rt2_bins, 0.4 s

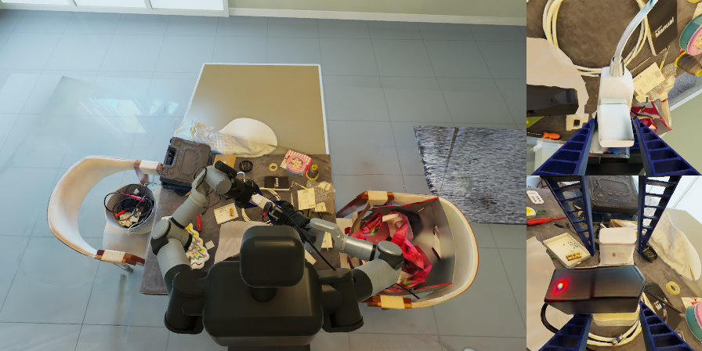R 410 -36 168, 61 65 -45, 79 -50 35, 52. L 430 17 204, 7 -52 -85, 80 -48 36, 51. Camera -90 -9 1401, 47 0 -88, -2 -100 -1

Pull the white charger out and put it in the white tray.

0 128 128 128 128 128 128 230 126 128 129 123 133 125 255
